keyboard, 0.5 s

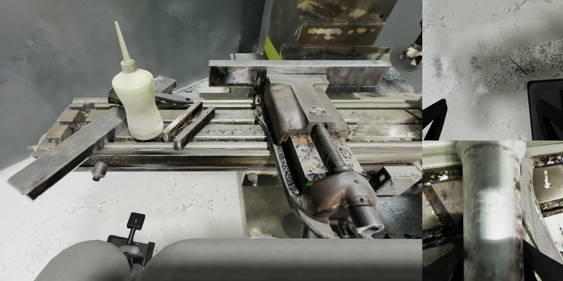R 599 339 395, 26 87 42, 96 -19 -19, 49. L -247 722 217, -16 87 47, 97 23 -10, 89. Base. Camera 362, 0 72 69, 100 -1 0

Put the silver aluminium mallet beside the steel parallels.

R> a41 r16 s35 k1 q11 j1 x42 B 0 0 0.1
